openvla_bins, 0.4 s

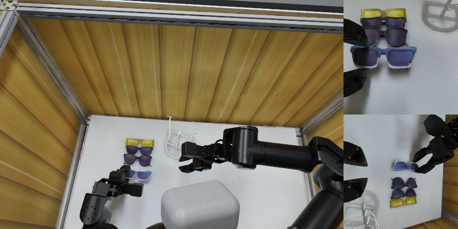R 39 207 1083, -55 31 78, 6 -91 40, 22. L -204 280 1218, 19 0 98, -12 99 2, 40. Camera 1270, 1 -45 -89

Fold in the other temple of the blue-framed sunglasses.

132 129 126 131 128 124 63 124 127 132 121 124 125 82
